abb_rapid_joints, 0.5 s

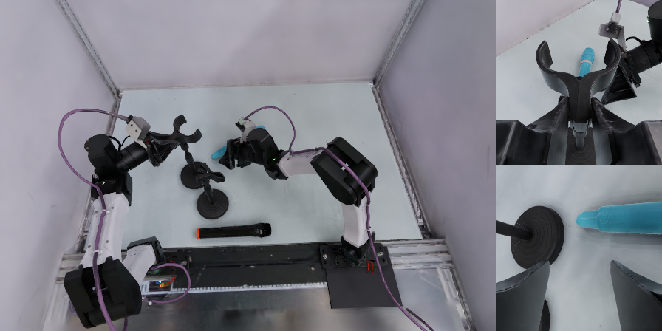R joints 43 113 58 28 -11 27, 347 76 67, 52 73 -44, 55 -69 -48, 62. L joints 13 55 36 9 61 7, 296 224 262, 66 -75 -6, -75 -66 1, 19. Camera -181 15 937, 49 -1 -87, -4 -100 -1
T_ROB_R: MoveAbsJ [42.9,113.1,58.4,27.9,-10.6,27.3], vmax, fine, tool0;
T_ROB_R: g_MoveTo 61.9;
T_ROB_L: MoveAbsJ [13.0,54.7,36.1,9.5,60.7,7.3], vmax, fine, tool0;
T_ROB_L: g_MoveTo 19.1;

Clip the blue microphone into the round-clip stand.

T_ROB_R: MoveAbsJ [37.8,112.3,76.7,-13.0,-1.2,55.0], vmax, fine, tool0;
T_ROB_R: g_MoveTo 62.4;
T_ROB_L: MoveAbsJ [12.9,54.8,35.4,9.7,59.6,7.2], vmax, fine, tool0;
T_ROB_L: g_MoveTo 0.0;
